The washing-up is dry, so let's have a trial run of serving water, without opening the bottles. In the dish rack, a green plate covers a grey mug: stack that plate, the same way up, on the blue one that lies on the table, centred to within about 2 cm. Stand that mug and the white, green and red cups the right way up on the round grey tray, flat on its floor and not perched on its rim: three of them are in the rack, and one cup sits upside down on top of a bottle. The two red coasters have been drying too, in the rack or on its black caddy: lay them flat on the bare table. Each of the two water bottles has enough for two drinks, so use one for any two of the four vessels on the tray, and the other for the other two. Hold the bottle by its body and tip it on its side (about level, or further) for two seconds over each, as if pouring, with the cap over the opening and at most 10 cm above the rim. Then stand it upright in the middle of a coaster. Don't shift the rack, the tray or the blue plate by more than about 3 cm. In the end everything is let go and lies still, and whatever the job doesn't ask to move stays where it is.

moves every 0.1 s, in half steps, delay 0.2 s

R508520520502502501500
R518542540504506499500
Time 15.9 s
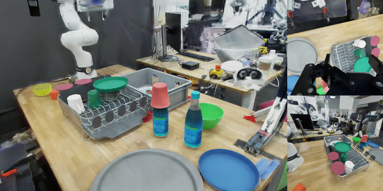C525 R428503390482597517458476588088e349448302

R519546544504506499500
R521556556504508501490
R523558563504510499490
R526562572506512500492
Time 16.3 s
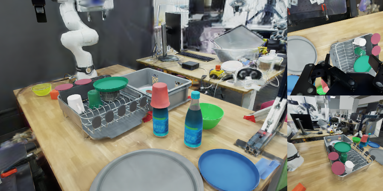C525 R431508393483597519459476588087e351447304

R517546556504508501500
R518548557506508502494
R522550560506510500494
R525558570506512500495
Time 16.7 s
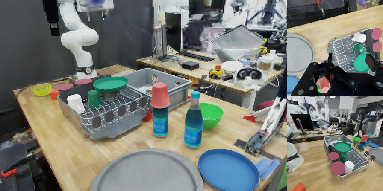C525 R434516401484596521462474589077e355445308

R515546554504510501500
R517550556506510502494
R521552562506510500494
R525560570508512501495
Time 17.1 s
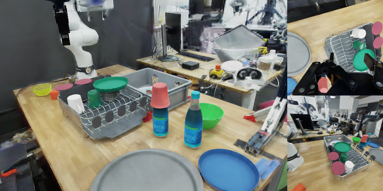C525 R438524409485596524465472590071e360443313

R517546555506510500500
R518550557506510502494
R521552562506510500494
R525558570506512500500
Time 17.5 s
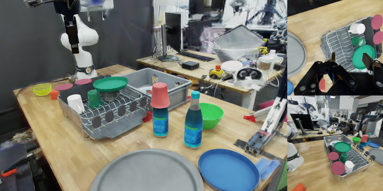C525 R441532416486595527469470590065e366441318

R517546556504510501500
R518548559504510501495
R524550565506510502495
R529554576508512501500
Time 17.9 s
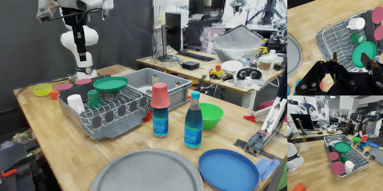C525 R444541424488595529472469591058e373441324

R523542563506510502500
R524546565506510502494
R527548570508510503494
R530554580508512501495
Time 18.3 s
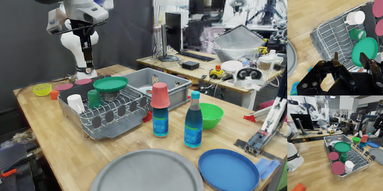C525 R447548430489594532475467591054e379441330

R524542565506508502500
R525546568506510502494
R529550571508510501494
R531552576508512501495
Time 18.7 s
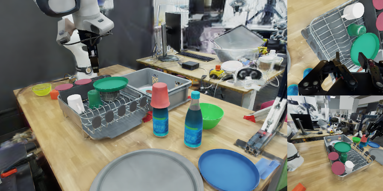C525 R451556438491594534478465591048e386442337

R524544565506510502500
R522540560506508502494
R521532556506508502494
R519528551506508500494
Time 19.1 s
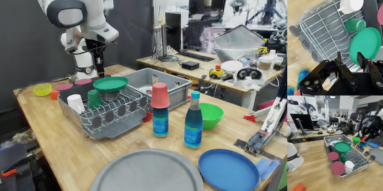C525 R454563445492593536482463591042e392445344

R518524546506508500500
R513520542506506502500
R512514538506506502500
R511510536504506501500
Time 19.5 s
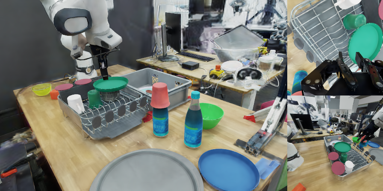C525 R456568449493592538483462591036e397447348

R510510533504506499500
R509510530504506499500
R509510530504506501500
R508506526504504501500
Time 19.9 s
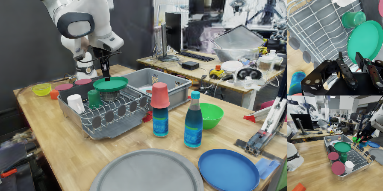C525 R458571452494592539485461591036e400449351

R507502523504504501500
R506498521
R502498518
R503496516
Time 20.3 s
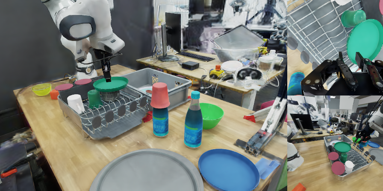C525 R458572454494592539485461591036e401450352

R503496516
R502498513
R501500509
R501500504
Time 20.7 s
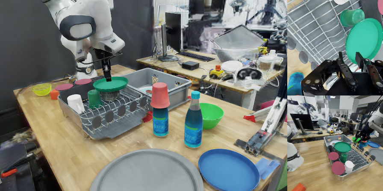C525 R458572455494592540486460590036e401450353

hold
hold
hold
hold
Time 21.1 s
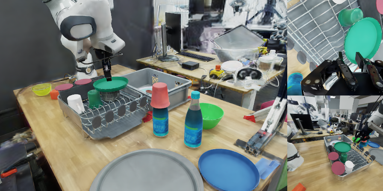C525 R459572456494591540487459590036e401450353

R498526512
R496554524
R496554524
R498570531
R500576536
R502566532
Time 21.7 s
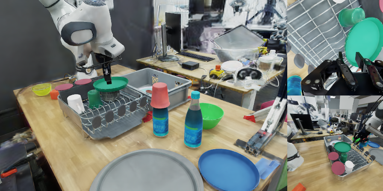C525 R458577458494591540487460591036e404453356

R502564532
R502562532
R503550528
R504540525
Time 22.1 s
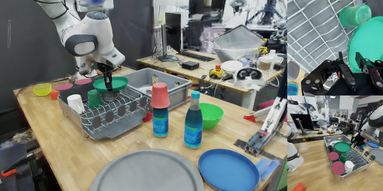C525 R457587462494592540488460591036e408458362

R505524516
R505510510
R504500506501496498464
R503496503501496498464
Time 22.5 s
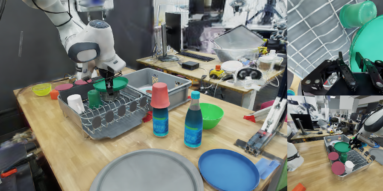C525 R457594465494592540489460591036e411462366

R502496501501496498467
R501498498501496498477
R499500496500498500486
R499500496500500500494
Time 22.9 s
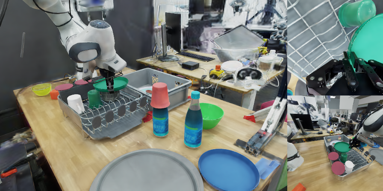C525 R458593466494591540487459590006e411462367

R498500493500500500495
R498500493500500500495
R498480493
R498462493
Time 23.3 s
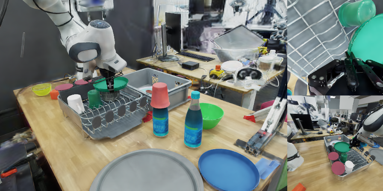C525 R458593466494591541487459590006e411462366

R498422493
R496386492
R494400487
R491428484495500502496
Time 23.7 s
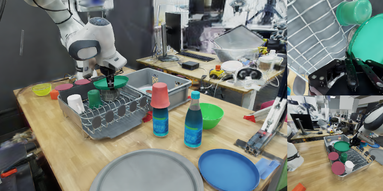C525 R458589467495591542486458590005e410461365

R488464479493502502496
R489490477490502503496
R491500478490502503496
R492498480493502502496
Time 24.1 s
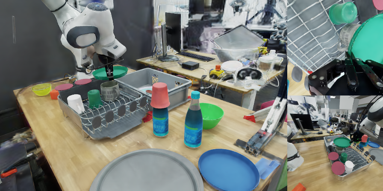C525 R458578468495590543486456589005e406456361

R494494485
R495490490
R498492495
R499494497
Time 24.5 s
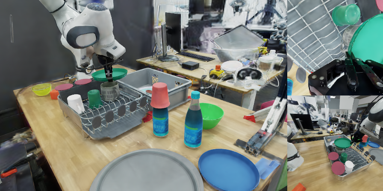C525 R458579466494591541487459590005e406456361

hold
hold
hold
hold
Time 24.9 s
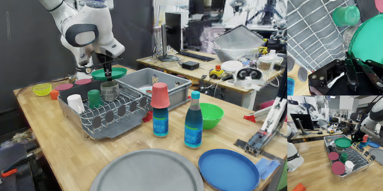C525 R457578465495591540487459590005e405455360

R501502503
R501502503
R501502503
R501502503
R501502503
R501502503
R501502503
R501502503
R501502503
R501502503
R501502503
R517476482500504500496
R534450461499510502496
R552418435497516501496
R561392413497520501496
R558396404497518503496
R548414402497518503496
R541434406497516503496
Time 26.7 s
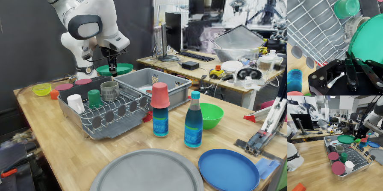C525 R466569458498591541493459591005e403452355

R525458428497512503496
R527470429495512502496
R532474426495512502496
R541474419497514503496
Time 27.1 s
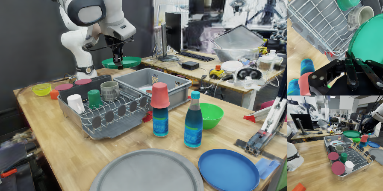C525 R474559447500592540500460592005e399448348

R532478431497512503496
R535480428497512501496
R538482426497512501496
R543484418497512501496
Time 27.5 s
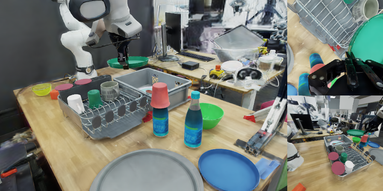C525 R481557438503592539506461592005e398446344

R534486431497510503496
R535488428497510503496
R538490426497510501496
R546490421497510501496
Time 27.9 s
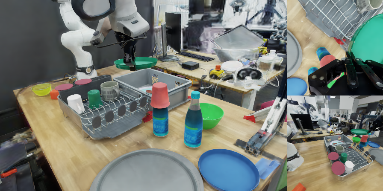C525 R489555428505592538513461591005e399446342

R535492434497508501496
R536490432497506501496
R539490431499506502496
R547490423499508502496
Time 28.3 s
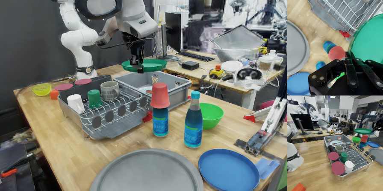C525 R496555418508593537519462591005e399446340

R539488435499506502496
R543488436499506502496
R547488438499506502496
R553488432499508502496
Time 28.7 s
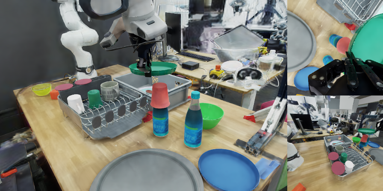C525 R503556408509593536525463590005e401445338

R545490443
R550494441497506501496
R555498438497506501496
R563500433497508501496
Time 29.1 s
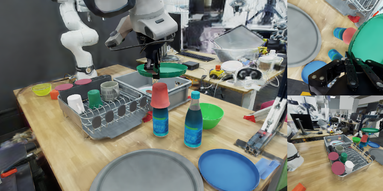C525 R509554398511593535530463588005e402446336

R553500444499506502496
R556500441499506502496
R559498440499506502496
R565498433499508502496
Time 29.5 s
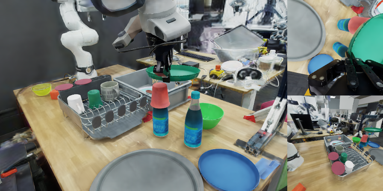C525 R517554388514593533536464586005e405446336

R554498447499506502496
R557500444499506502496
R560502442499506502496
R565502433499508502496
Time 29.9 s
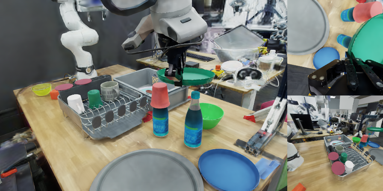C525 R525554378515594532541465584005e408448335

R555502445499506502496
R557506445499506502496
R561512445499508502496
R568516439499508502496
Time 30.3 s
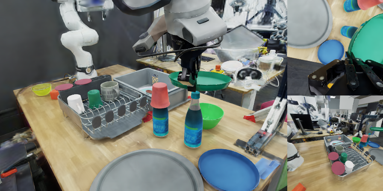C525 R532554370517594530545465582005e411449335

R557514450501506503496
R556530454501508503496
R557542458503508503496
R559552459504508501496
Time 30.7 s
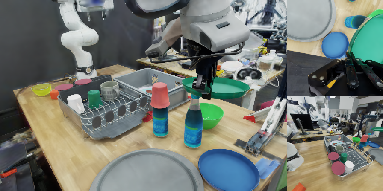C525 R539556361518594527550467580005e417452335

R553546468504506501496
R548546476504506499496
R545542486503504497496
R541540491503504497496
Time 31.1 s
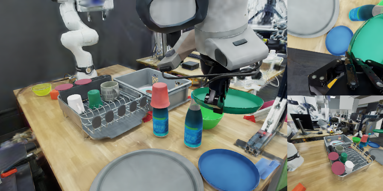C525 R545564353518595526555469578005e423456335

R539536492504502495496
R536530493504502495496
R532524494504502495496
R531520496504502495496
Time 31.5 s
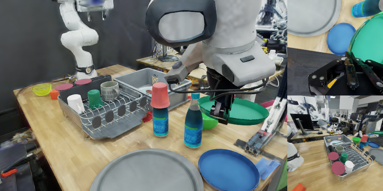C525 R547570352517595525556470577005e427459336

R529516495504502495496
R529516495504502495496
R529516495506502496496
R527514496506502496496
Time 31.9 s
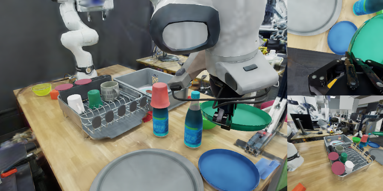C525 R549573351517595524557470576005e430462336

R524508498504500493496
R521504501504500493496
R520500503504500493496
R518500504506500496496
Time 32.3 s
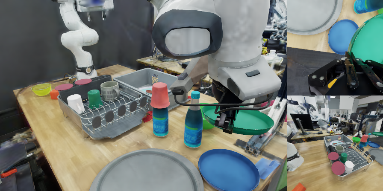C525 R550575350518595524558470576005e431463336

R518500504506500496496
R516500503
R512502502
R506502502
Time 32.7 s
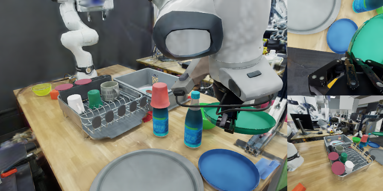C525 R551575350519595526558468575005e431463336

hold
hold
hold
hold
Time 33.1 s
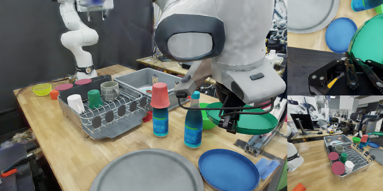C525 R552575351520594527557467575005e432464336

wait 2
R499528497
R497558497
R495566496
R493582496
R491590495
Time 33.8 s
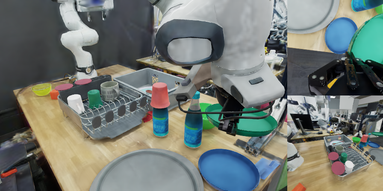C525 R552578351520594527557466575005e433465336

R491594495
R491570495
R493572496
R494574498
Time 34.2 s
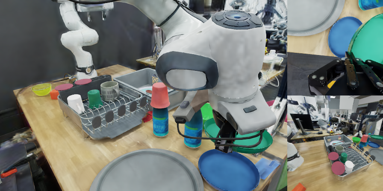C525 R552592350520594527557467575005e438470337

R494584498
R497566497
R501564498
R504558499
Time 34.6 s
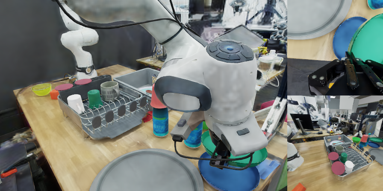C525 R550603350519594527558467575005e442475337

R506554500
R506550500
R506544500
R506530500
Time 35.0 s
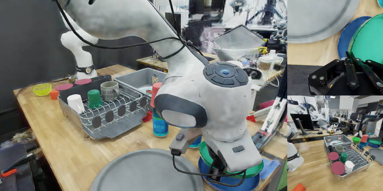C525 R549612349519594527558467575005e445480337

R506524502
R506520502
R506518502
R504520501
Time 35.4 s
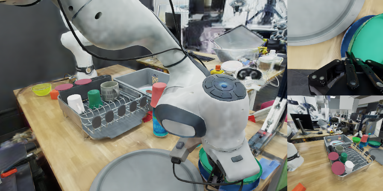C525 R550617349519594527558467575005e447483336

R504520501
R504520501
R504514501
R504508501
